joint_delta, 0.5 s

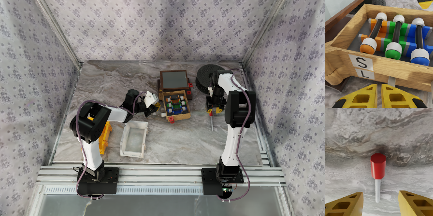R joints 1 124 95 -77 -1 -1, 344 -299 53, -27 0 -96, 1 -100 0, 35. L joints -28 111 48 32 36 19, 368 16 76, 36 -83 -43, -91 -40 1, 2. Camera -138 -15 952, 49 1 -87, 1 -100 0

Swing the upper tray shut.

R500520451598493511501 L429522511572334406500
